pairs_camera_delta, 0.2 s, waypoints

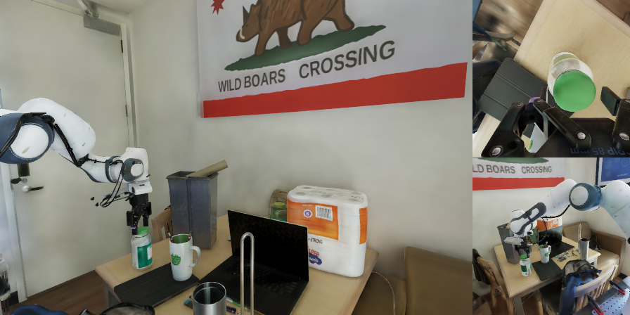R -401 302 977, 1 99 11, 16 -11 98, 77. Camera 569, -2 -99 -11

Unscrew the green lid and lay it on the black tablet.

position x=+0 y=-1 z=-1 rotation rx=-0.1 ry=+0.1 rz=-0.2 grip=+1
